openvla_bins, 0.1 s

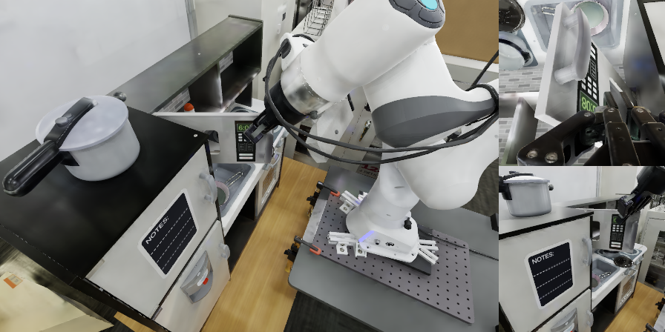R 1 -68 524, -48 29 83, -55 64 -54, 10. Camera 691, 0 -66 -75

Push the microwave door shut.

127 117 137 129 127 126 27
